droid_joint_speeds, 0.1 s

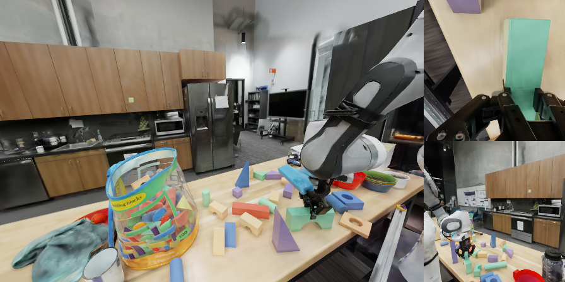R joints -34 -22 60 -175 51 155 99, 272 46 60, 0 0 -100, 83 -55 0, 28. Camera 113 560 475, 80 -54 -27, -57 -82 -7

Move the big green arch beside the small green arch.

[0.00, 0.00, 0.00, 0.00, 0.00, 0.00, 0.00, 0.35]
